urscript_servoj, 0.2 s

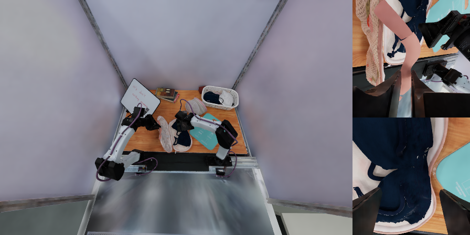R joints 50 101 72 -45 13 37, 243 -44 81, 35 6 -94, 20 -98 1, 80. L joints -13 58 55 -53 26 -46, 203 156 212, 39 -55 -74, 27 -70 66, 10. Camera -172 14 967, 51 2 -86, 2 -100 -1
servoj([0.8750, 1.7645, 1.2591, -0.7834, 0.2216, 0.6462]) # right
rq_move(15) # right
servoj([-0.2304, 1.0147, 0.9663, -0.9179, 0.4563, -0.7993]) # left
rq_move(225) # left

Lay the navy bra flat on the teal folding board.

servoj([0.8719, 1.7854, 1.1831, -0.6995, 0.1968, 0.6310]) # right
rq_move(13) # right
rq_move(233) # left
